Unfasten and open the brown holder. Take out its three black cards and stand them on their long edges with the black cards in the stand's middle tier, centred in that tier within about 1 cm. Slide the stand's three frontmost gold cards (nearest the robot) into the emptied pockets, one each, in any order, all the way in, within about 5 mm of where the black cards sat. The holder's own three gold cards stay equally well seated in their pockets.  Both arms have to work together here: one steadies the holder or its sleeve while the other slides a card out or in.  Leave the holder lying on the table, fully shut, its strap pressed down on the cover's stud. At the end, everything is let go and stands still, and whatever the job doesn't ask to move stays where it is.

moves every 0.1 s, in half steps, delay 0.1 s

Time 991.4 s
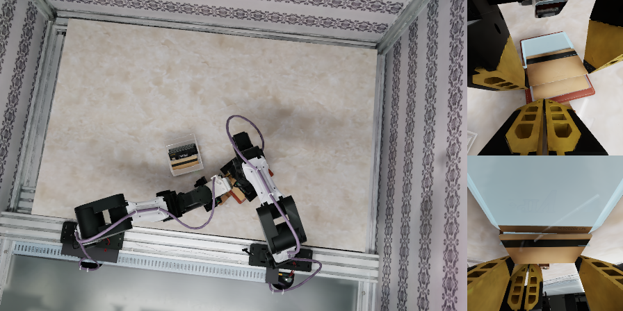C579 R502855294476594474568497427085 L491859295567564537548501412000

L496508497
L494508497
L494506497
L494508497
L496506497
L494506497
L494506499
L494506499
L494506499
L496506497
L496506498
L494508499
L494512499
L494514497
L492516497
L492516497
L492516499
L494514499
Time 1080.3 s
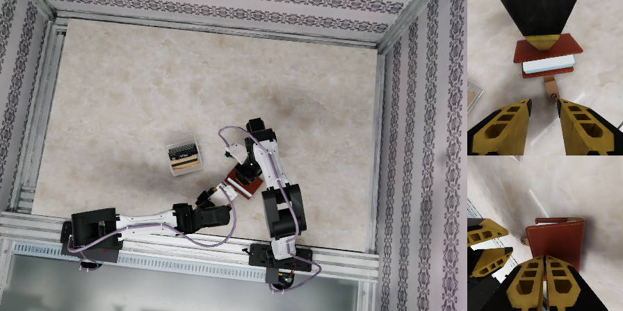C579 R506850297473589463563546562000 L490852284543579543569501428036

R503530508497502506500
R503530508497502506500
R503530508497500506500
R503530508497500506500
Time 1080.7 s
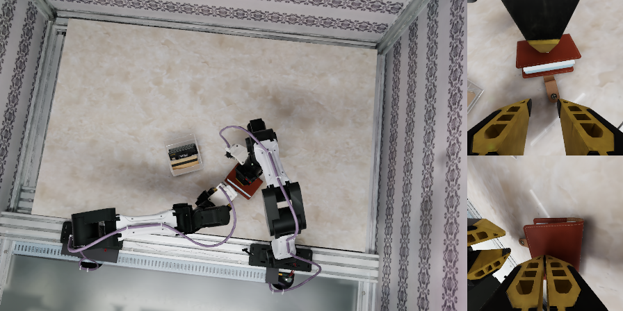C579 R507851297471588462563547562000 L490852284543579543569501428036

R503526508499500506500
R503522510
R503520510
R503518510
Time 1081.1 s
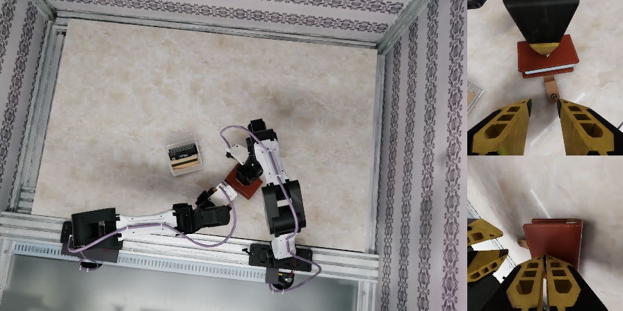C579 R507853297471587461562548562000 L490852284543579543569501428036

R503518508
R503516508
R501510506
R501508506
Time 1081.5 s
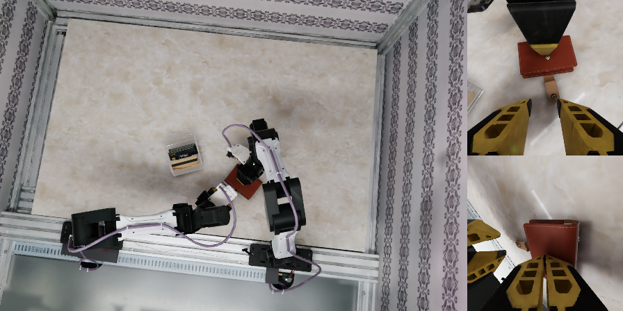C579 R507854297469586460562550561000 L490852284543579543569501428036

R500500500500500500500
hold
R500498500
R502496500
R502494498
R502492498
R502492498
R504490498
R504488498
R503488496
R503488496
R504488498
R507480495498494500500 L506506497495492505500
R513472492494488503500 L512512497489486509500
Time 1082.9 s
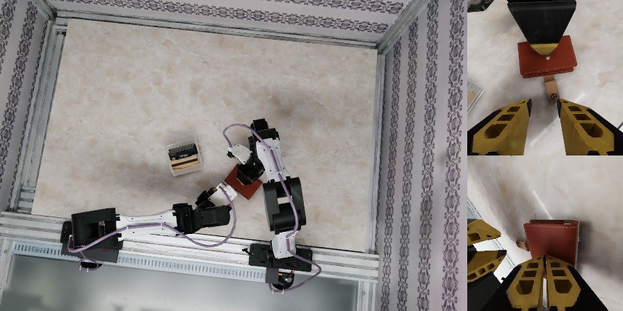C579 R507854297468586460561551561000 L490852284543579543569501428036

R521474487494484503500 L516512496485480512500
R524476483490484501500 L520502496487478510500
R525482475488484499500 L515498492487480508500
R519484476488488497500 L507498491491486507500
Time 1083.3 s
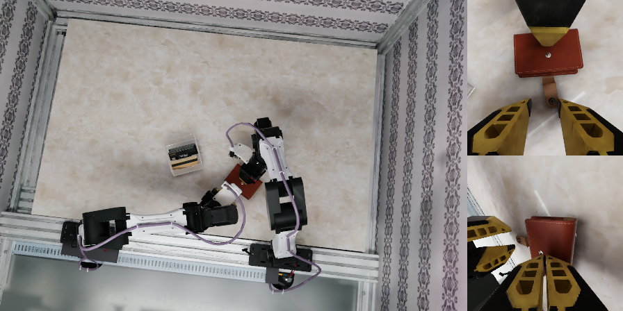C579 R509853297467585459556552565000 L492855284535584542575502434036

R519484478490488497500 L503500492491488507500
R521484477490488497500 L505500489491486507500
R525486477487488495500 L513500488489486507500
R525486475487488495500 L513500488489486507500
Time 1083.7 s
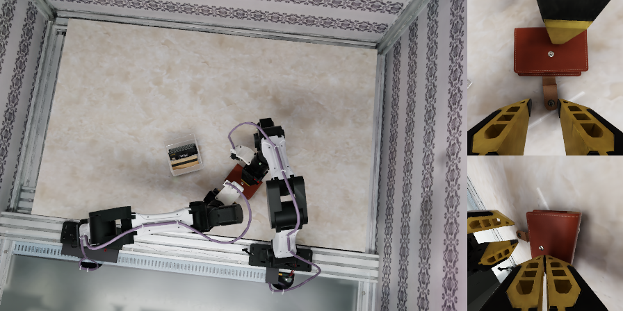C579 R511852296467584457551554566000 L492856284529587541579502439036

R519484478487490495500 L507498489493490505500
R514482482489492495500 L501496488495494505500
R510482483489494493500 L501494488
R510484485491496493500 L505492489
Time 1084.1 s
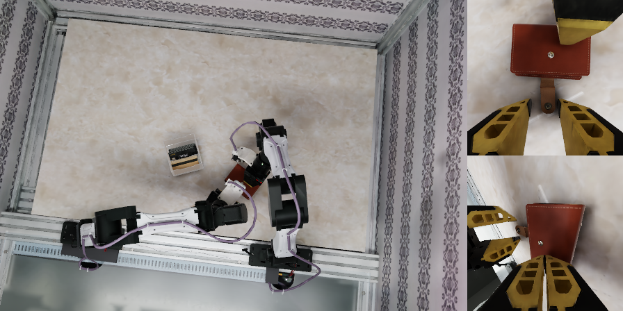C579 R512853295468583455549555567000 L493857284525588540582502443036

R510484485491496493500 L507490489
R510484485491496493500 L507492491
R508484487491498495500 L503496496
R505488487492498497500
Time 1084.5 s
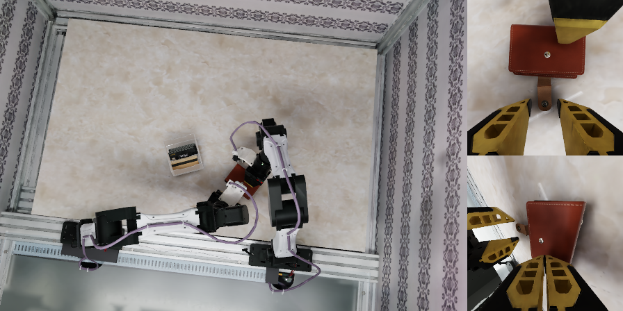C579 R513852295470583454549555567000 L494856283525588539582502443036

R503492490494500499500
R501496492
hold
hold
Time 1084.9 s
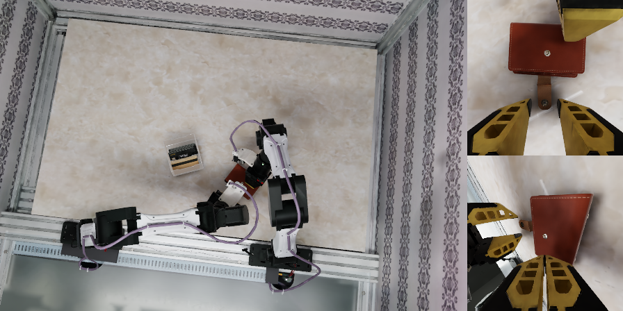C579 R513851293471582451549557566000 L494856283525589539582502443036

hold
R500504500
R500508500
R500512500
R500516500
R500520500
R500524502
R500522502
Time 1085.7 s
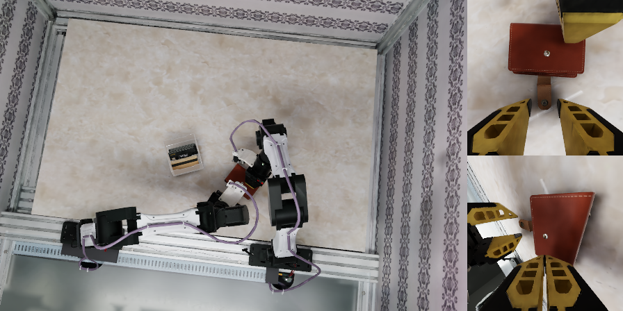C579 R514851293471582450549557565000 L494856283525589539582502443036

R498520502
R498518504
R498516504
R498516504
R498516504
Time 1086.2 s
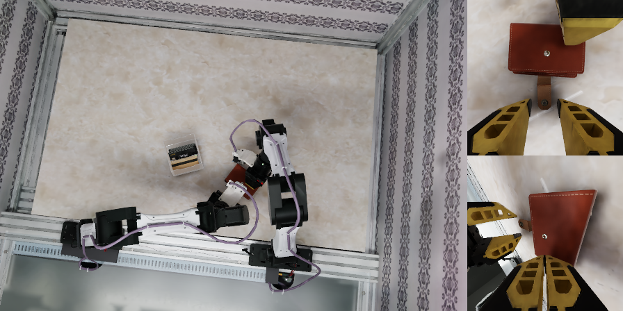C579 R514852293471581449549558565000 L494856283525589539582502443036

R498514504
R499510506
R498506504
hold
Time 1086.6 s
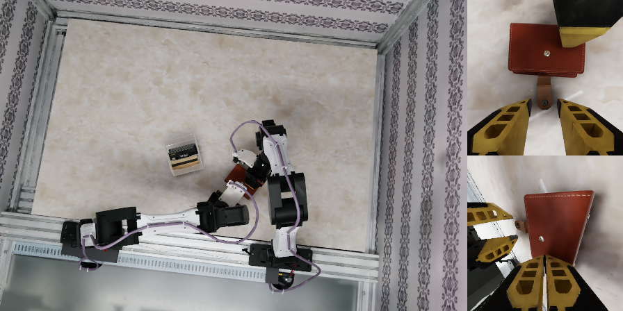C579 R514853293471582451549557566000 L494856283525589539582502443036

hold
hold
L500504500500500500495
R500502500 L500508500500500500495
R500504500 L500512500500500500494
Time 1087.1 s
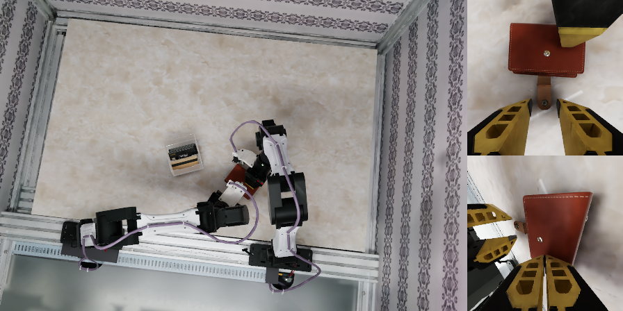C579 R513854293471582451549557566000 L494856283524589539582502443033

R500504500 L500514500
R500504500 L500516500
R500504500 L500516500
L502514500
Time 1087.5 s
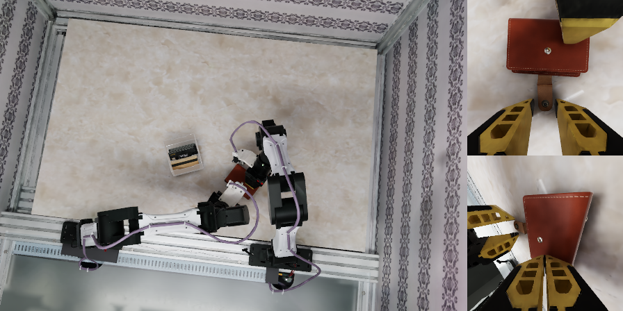C579 R513854293471582451549557566000 L494858283523589539582503443029

L502510500
L502510500
L502508502
L502508502
L500508500
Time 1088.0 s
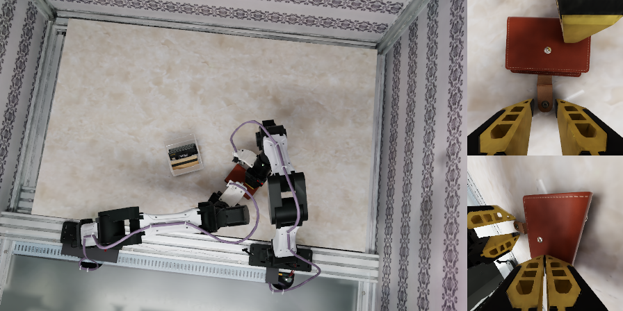C579 R513854293471582451549557566000 L494858283523589539582503443029

L500508500
L496508500
L498504500
hold
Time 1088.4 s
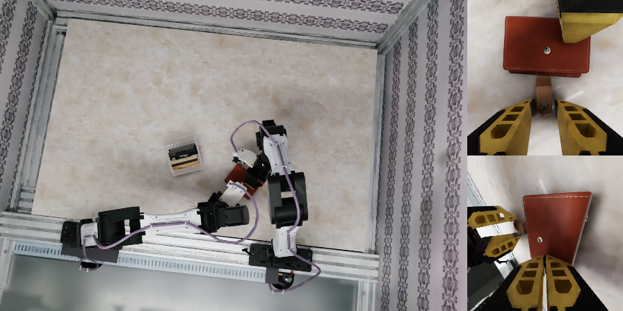C579 R513854293471582451549557566000 L494859283524589539582502443029

hold
hold
hold
L498502500
hold
L498504500
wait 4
L498502500500500500495
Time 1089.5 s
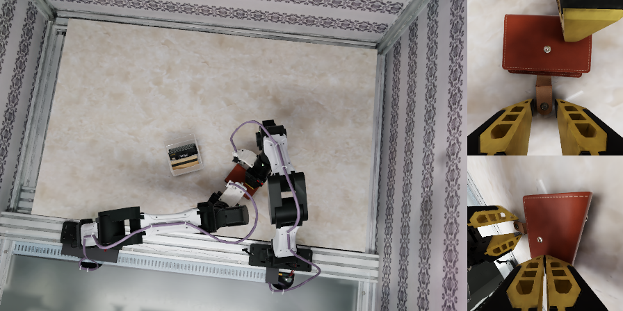C579 R513854293471582451549557566000 L494859283525589539582502443029

L498502500500500500495
L498502500500500500495
L496502498500500502495
L496502498500500502495
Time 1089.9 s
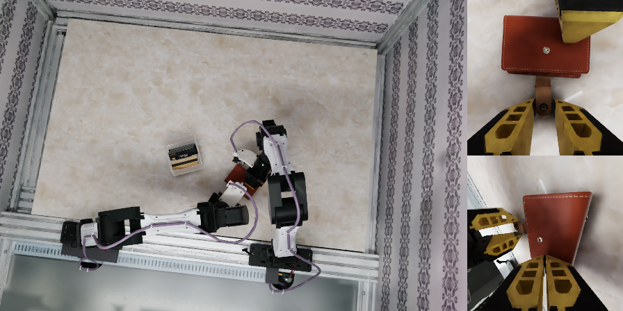C579 R514854293470582451549557566000 L494859283525588539583501444023

L496502498498502502495
L496502500498502502495
L496502498498502502495
L496502497498502502509
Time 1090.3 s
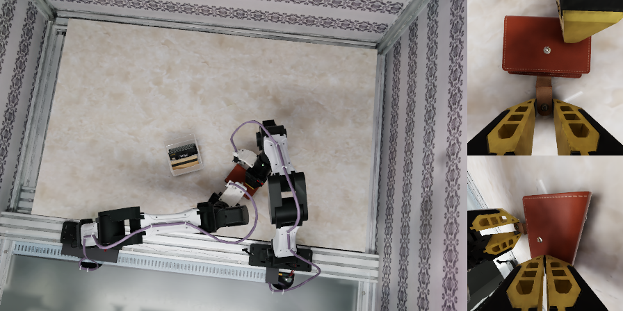C579 R514854293470582451549557566000 L494859283525588539583501444020

L498502496
L496502498
L496502498
L496502498
L498502496
L498502496
L498502496
L498502498
L496502498
L498502498
L498502498
L498494500
L500486502
L504480503
L507472505
L507466507500506500500
L509460511502508500500
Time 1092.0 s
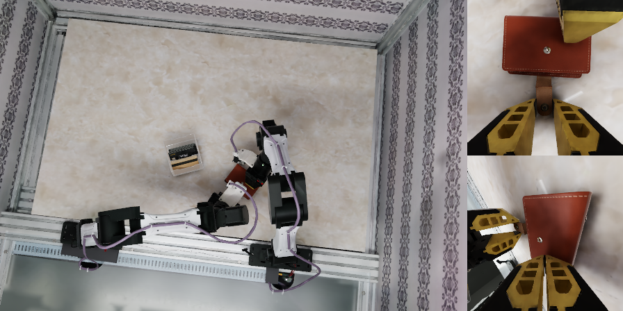C579 R514854293470582451549557566000 L494859283525589539582501443021

L514456512502508498500
L518450514502506498500
L520446518
L527442521503500494500
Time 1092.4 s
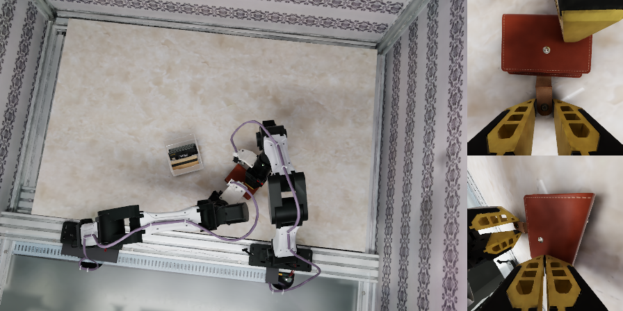C579 R513854293470582451549558565000 L494859283524590536580503440021

L531442524505498491500
L536442530509498489500
R502504502 L536444532511496489500
R502504502 L541444535510496487500
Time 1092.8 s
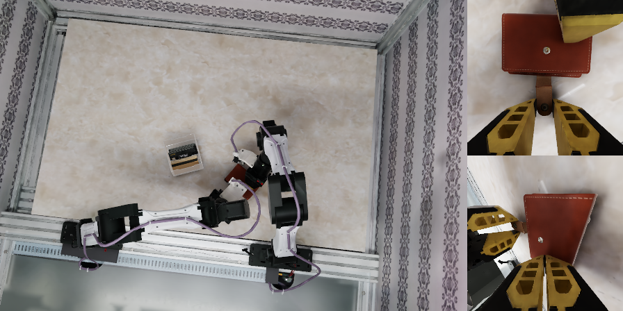C579 R513854293469581451549558565000 L493858283521592533578504438021

R502504502 L541444535512494484500
R502504502 L540446533512494482500
R502504502 L540446533514494482500
R502504502 L542446533514494480500
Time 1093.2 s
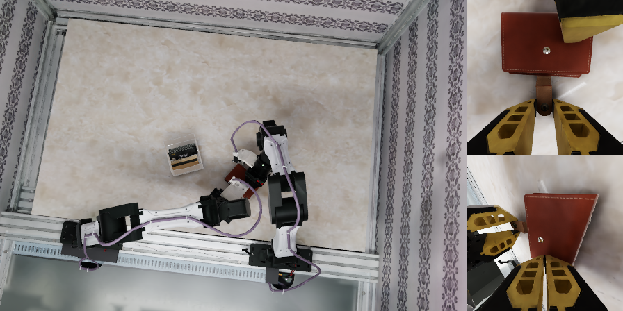C579 R513854293469581451549558565000 L493858284520593532578505437021

R502504502 L542446533514492480500
R502504502 L542446533514492480500
R502504502 L542448531514492480500
R504504502 L542452529514494480500
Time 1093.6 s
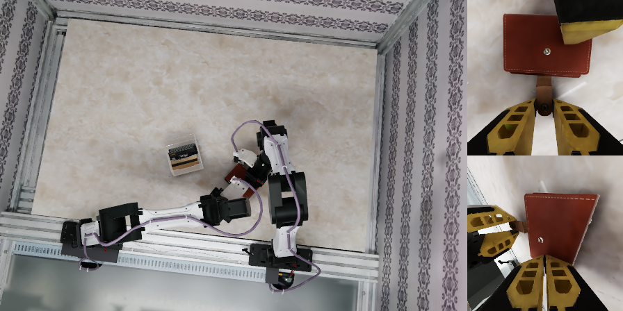C579 R513854293469581451549558565000 L493856284519593532578505437021

R504504502502496496500 L539460525512494480500
R504502502 L526476517506496485500
R502500504 L515488506503496490500
R502500504 L512492503501498490500
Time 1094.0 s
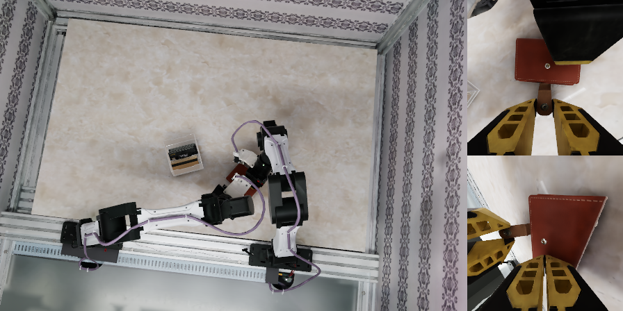C579 R513854293469581451550558565000 L497852287522590537579505439021

R502500504 L512494503501498492500
R502500504 L512494503499498492500
R502500504 L510494501499498492500
R502500504 L510494501499498492500
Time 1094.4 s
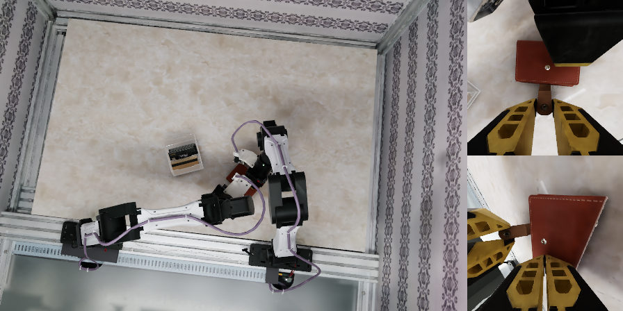C579 R513854293469581451550558565000 L497852288523590538579505439021

R502500504 L510496499499498492500
R502500504 L510496499497500492500
R502500504 L508496497497500492500
R502500504 L508498497497500494500
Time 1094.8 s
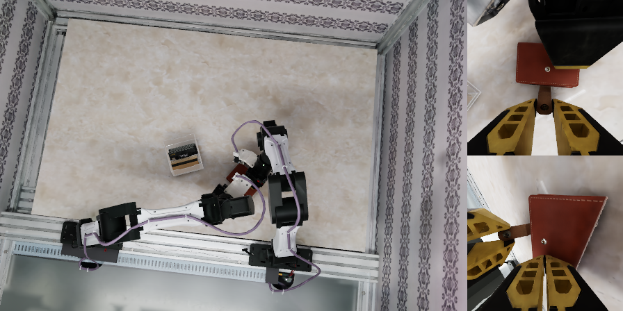C579 R513854293469581451550558565000 L497851288523589539579505439021

R502500504 L505498495495500495500
R502500504 L505498495495500495500
R502500504 L505498493495500495500
R502500504 L505500493495500495500
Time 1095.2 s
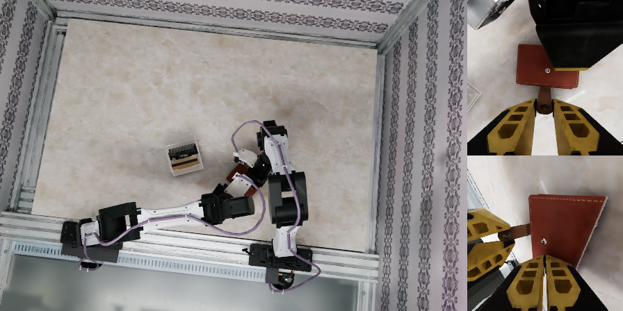C579 R513854293469581451550558565000 L498851288524589539580505440021

R502500504 L503500494495500495500
R502500504 L503500492495500495500
R502500504 L503500492494500497500
R502500504 L501502490494500497500
